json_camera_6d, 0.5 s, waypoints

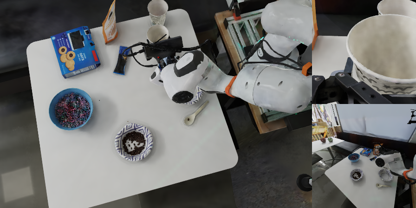R 7 -265 1128, -24 -71 66, 96 -26 7, 82. Camera 1126, 0 -29 -96
{"arm": {"position": [0.007, -0.265, 1.128], "rotation": [-0.116, -0.654, -0.747, 0.964, -0.255, 0.074], "gripper": 0.082}}

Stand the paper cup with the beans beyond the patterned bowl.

{"arm": {"position": [-0.001, -0.205, 1.111], "rotation": [-0.111, -0.655, -0.747, 0.965, -0.250, 0.076], "gripper": 0.082}}
